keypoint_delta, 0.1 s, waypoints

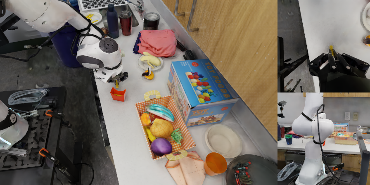R -121 765 677, -2 95 30, 99 -2 13, 12. Camera 800, 0 78 62, 100 0 0

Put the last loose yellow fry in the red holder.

R502448497508506471481505481
